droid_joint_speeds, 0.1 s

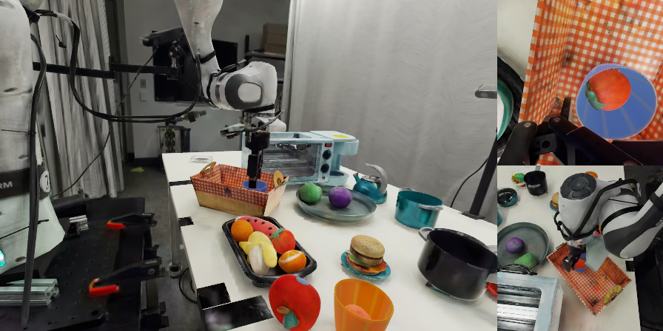R joints 27 26 -7 -127 7 153 47, 514 188 88, -1 1 -100, 53 85 0, 88. Camera 216 -486 349, 36 89 -27, 93 -36 5

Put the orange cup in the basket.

[-0.10, -0.35, -0.10, -0.32, -0.04, -0.03, -0.17, 0.00]
